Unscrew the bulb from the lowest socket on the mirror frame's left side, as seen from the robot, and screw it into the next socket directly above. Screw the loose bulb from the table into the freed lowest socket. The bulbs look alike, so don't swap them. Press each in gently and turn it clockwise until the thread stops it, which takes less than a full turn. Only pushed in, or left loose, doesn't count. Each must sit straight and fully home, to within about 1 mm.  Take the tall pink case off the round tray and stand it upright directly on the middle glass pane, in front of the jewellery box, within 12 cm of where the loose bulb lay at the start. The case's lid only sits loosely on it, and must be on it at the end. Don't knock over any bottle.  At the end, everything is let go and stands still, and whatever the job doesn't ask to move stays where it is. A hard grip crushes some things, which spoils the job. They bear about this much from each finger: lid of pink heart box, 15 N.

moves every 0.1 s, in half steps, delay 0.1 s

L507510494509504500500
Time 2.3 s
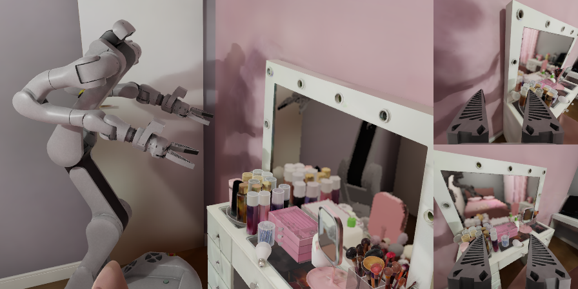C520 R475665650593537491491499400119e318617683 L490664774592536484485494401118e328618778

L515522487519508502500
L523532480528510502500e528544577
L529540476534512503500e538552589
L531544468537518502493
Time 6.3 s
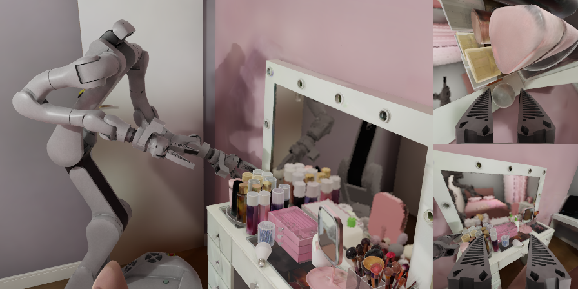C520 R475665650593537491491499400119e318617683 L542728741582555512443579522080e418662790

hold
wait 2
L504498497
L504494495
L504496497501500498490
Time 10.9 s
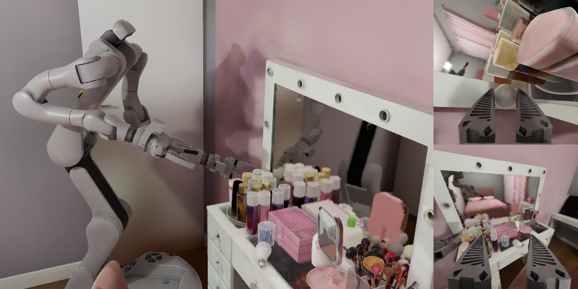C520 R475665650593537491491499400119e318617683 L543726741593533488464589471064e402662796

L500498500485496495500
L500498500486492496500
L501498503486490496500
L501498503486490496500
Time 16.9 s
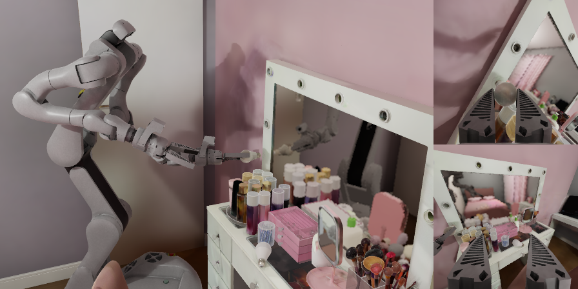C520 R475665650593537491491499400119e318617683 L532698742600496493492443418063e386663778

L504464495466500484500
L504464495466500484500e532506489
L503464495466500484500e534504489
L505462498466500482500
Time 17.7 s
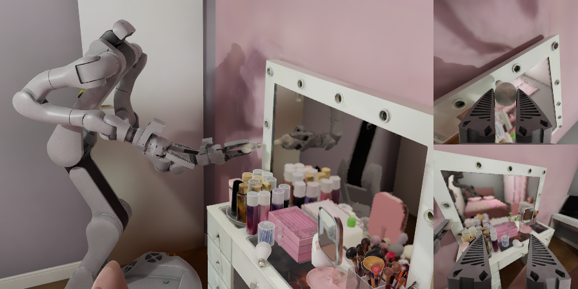C520 R475665650593537491491499400119e318617683 L532686742596472503476414455063e395664770

L504468495466500484500e533500487
L505462494466500482500
L506462496466502484500
L505464494464502483500
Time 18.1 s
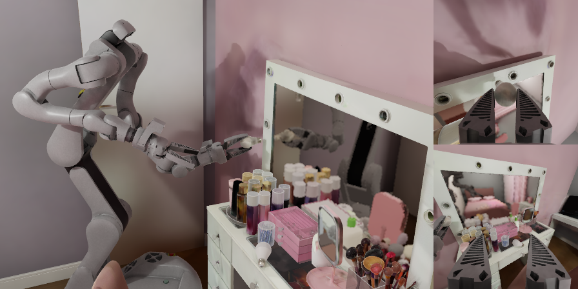C520 R475665650593537491491499400119e318617683 L533681742593464511467408478063e399664766

L504464497464500483500
L505464494463500485500e530498488
L506464496463500485500e532498493
L505458498466500482500
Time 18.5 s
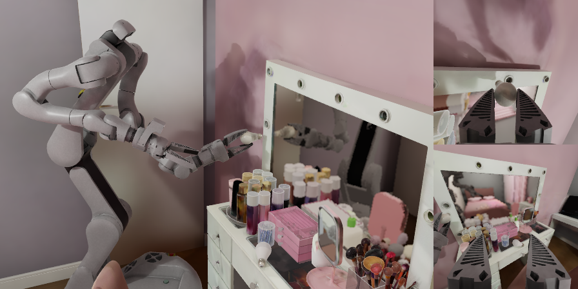C520 R475665650593537491491499400119e318617683 L533676742588459523457410502063e402663762

L505460498466502482500
L504464497464502483500
L504466497464500483500
L504464497464500483500e531494486
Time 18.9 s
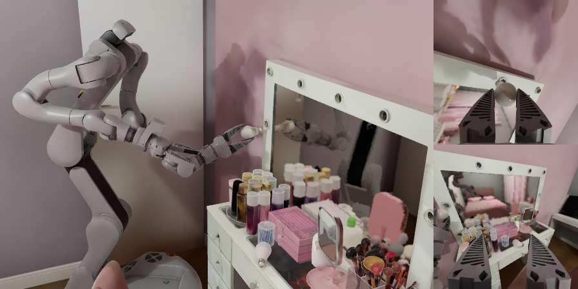C520 R475665650593537491491499400119e318617683 L533669742583456533447418523063e406662759

L505466498466500484500e531496490
L509470500479500488500
L511480501490500493500
L511490501494500495500
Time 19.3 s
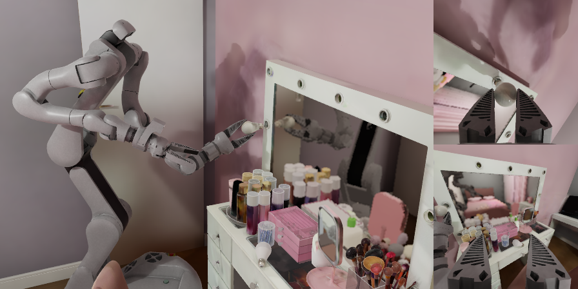C520 R475665650593537491491499400119e318617683 L534665741580456541442427535063e410661757

L512492503494500495500
L510492502495502497500e519500511
L504494500e514502513
L503490504
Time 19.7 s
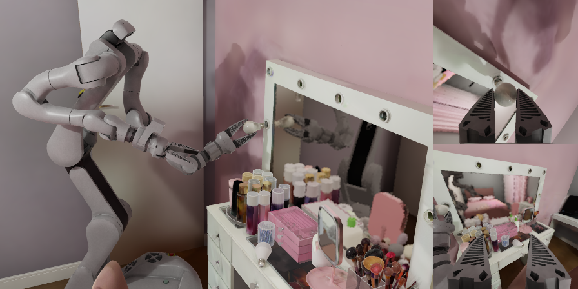C520 R475665650593537491491499400119e318617683 L536665741580457542441429538063e412661757

L501492503
L503494499
L503496499
hold
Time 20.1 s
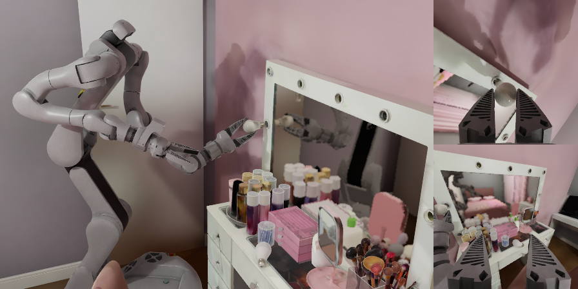C520 R475665650593537491491499400119e318617683 L536664742579456542441429538063e413661758

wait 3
L504500502497498501500
L508500502497496501500
L506500501
L506500505499496502500
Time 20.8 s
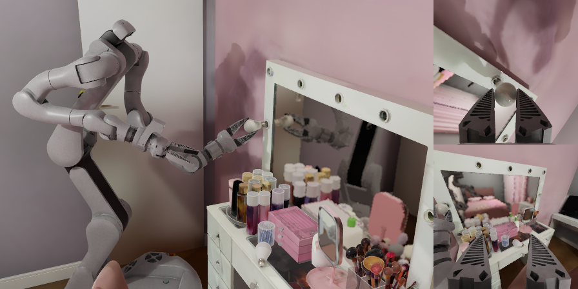C520 R475665650593537491491499400119e318617683 L537664742579457543440429538063e414661757

L508500506496496503500
L509502504496496503500
L511502505e519498502
L511504505e520498509
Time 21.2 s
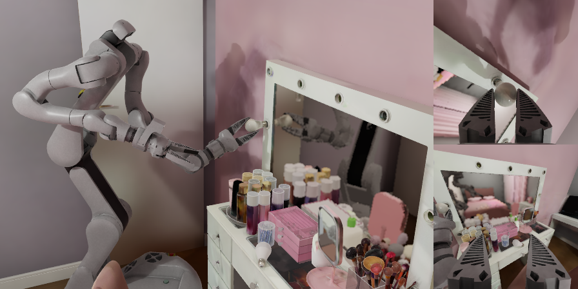C520 R475665650593537491491499400119e318617683 L539664742579459546441429539063e416660757

L508496506
L506498505
L505500503
L505502503
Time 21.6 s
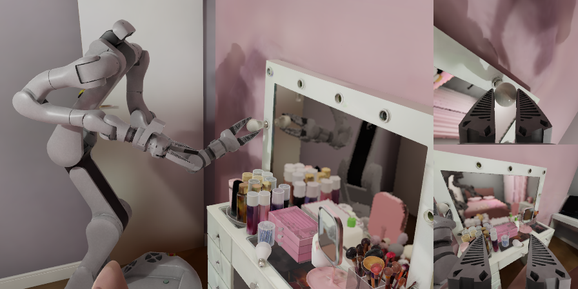C520 R475665650593537491491499400119e318617683 L540663743579459546440429538063e418660757

L505502503
L505502504
L503502504
L503502504
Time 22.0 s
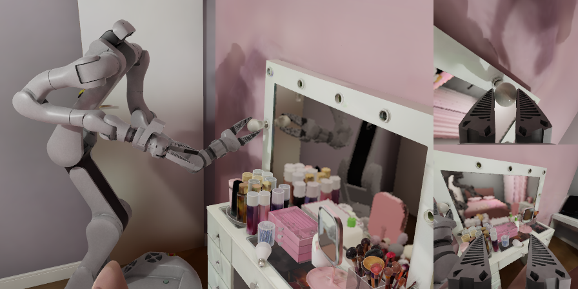C520 R475665650593537491491499400119e318617683 L541663743579459546440429538063e419660758

L505502504
L505502504
L503502504
L503502504
L503502504
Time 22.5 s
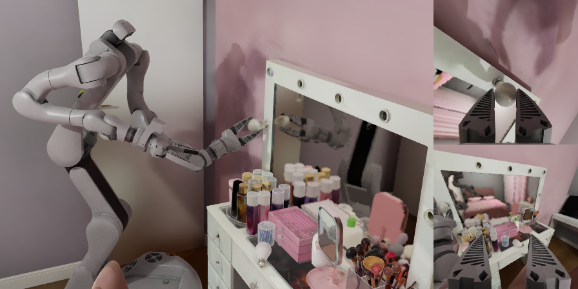C520 R475665650593537491491499400119e318617683 L541664744579459546440429538063e419660758

L503502504
L503502504
L504500502
L504500502e511498505
L504500502e513500506
hold
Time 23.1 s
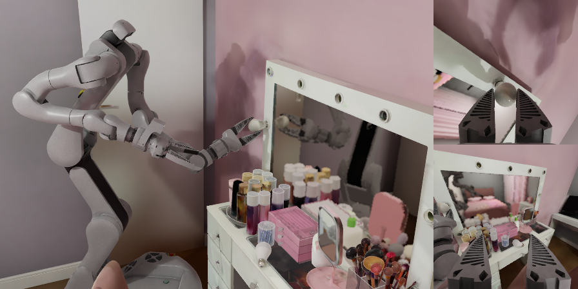C520 R475665650593537491491499400119e318617683 L542664744579459546441429538063e420660758

L504500502
L500500500
hold
L498500499
hold
L498500499504500502500
L500500500505500503500
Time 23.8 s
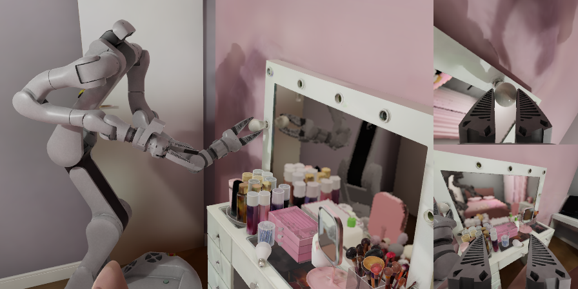C520 R475665650593537491491499400119e318617683 L542664744579458546441429538063e420660759

L500500500511500505500
L501500498513500506500
L500500500516500508500
L500500500521500508500
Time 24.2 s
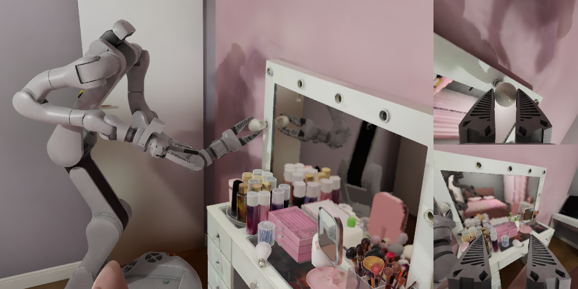C520 R475665650593537491491499400119e318617683 L542664744580458542443424532063e419661761

L500502500523500508500
L500502500520500509500
L500502500520500509500
L500502500522500510500
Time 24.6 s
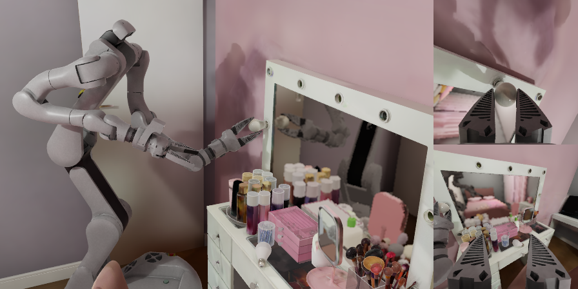C520 R475665650593537491491499400119e318617683 L542664744582457537447418521063e418662763

L500502500522500510500
L499502502522500510500
L501504503522500510500
L501504503524500511500
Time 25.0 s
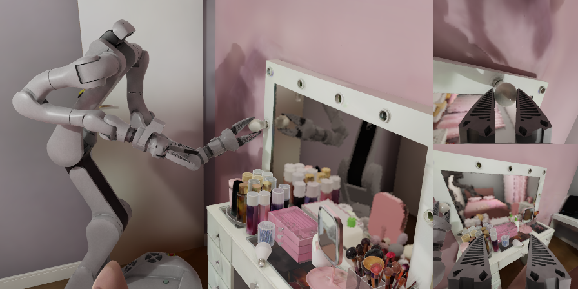C520 R475665650593537491491499400119e318617683 L542663744586457529454412507063e417663768

L501502503525500512500
L501504503526498510500
L500504504524498509500
L501502503522500510500
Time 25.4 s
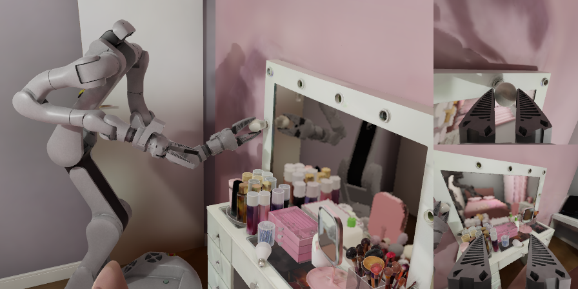C520 R475665650593537491491499400119e318617683 L542663744588459522460409491063e416663773

L501502503520500509500
L501502503518500509500e488502516
L501502503518500509500e481504511
L499504502516500508500
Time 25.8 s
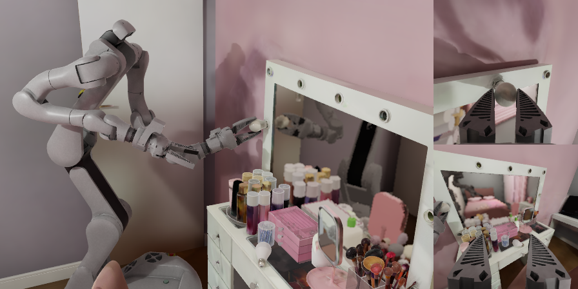C520 R475665650593537491491499400119e318617683 L542663745591461517465409480063e416663777

L499504502514500507500
L499504502514498507500
L499504502516498508500e482502509
L501504503516500508500e475504510
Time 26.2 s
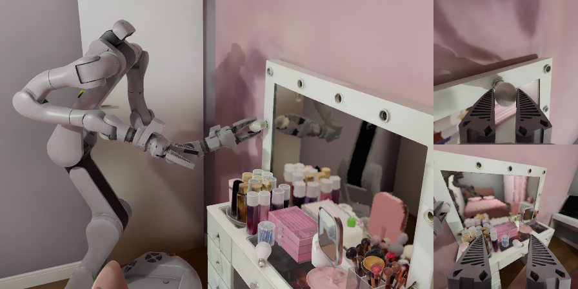C520 R475665650593537491491499400119e318617683 L542663745592464513469410469063e415664780

L498506499514500509500
L498504499514500507500
L497504501516500508500
L497504501516500508500e477502516
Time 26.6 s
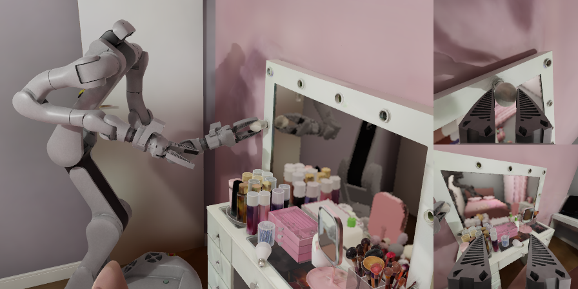C520 R475665650593537491491499400119e318617683 L543663745594467509474413458063e412664783

L498506499516500508500e473502514
L498506499514500509500
L498504499512500508500
L497504501513500506500
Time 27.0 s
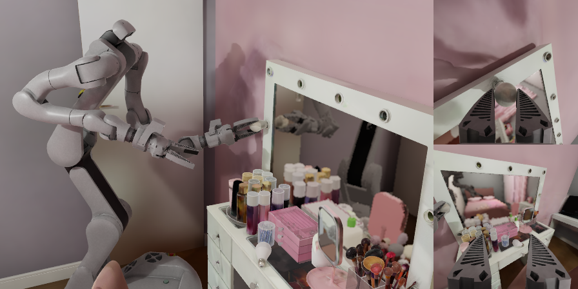C520 R475665650593537491491499400119e318617683 L543662745596471506478417449063e409664787

L497504501507500503500
L498504499
L498504499
L498504499
